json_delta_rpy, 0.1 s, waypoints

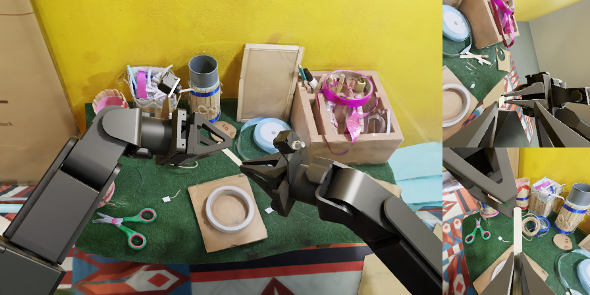R 495 -15 177, 54 75 -38, 81 -59 -1, 7. L 517 34 219, 4 -93 -36, -30 -36 88, 42. Camera 184 93 738, 53 -10 -84, -10 -99 6

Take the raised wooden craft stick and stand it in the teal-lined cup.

{"right": {"position": {"x": 0.2, "y": -0.5, "z": 2.1}, "rotation": {"roll": 0.0, "pitch": -0.5, "yaw": -0.1}, "grip": 0.00}, "left": {"position": {"x": 4.2, "y": -3.8, "z": -17.8}, "rotation": {"roll": 1.7, "pitch": 1.4, "yaw": 1.3}}}
